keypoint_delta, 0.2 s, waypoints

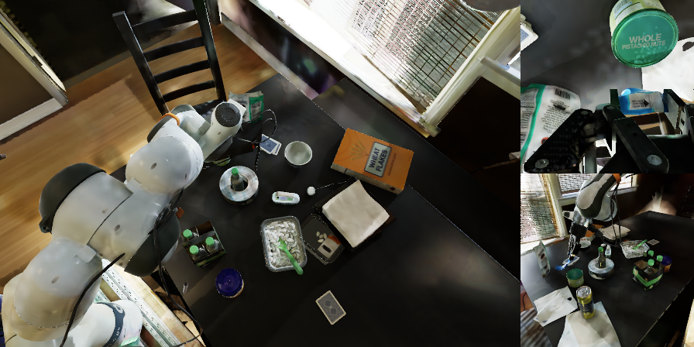R -159 901 618, -19 89 42, -95 -6 -32, 47. Camera 1065, -1 89 45, 100 1 0

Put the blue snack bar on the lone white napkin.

R475505506466489509511492516
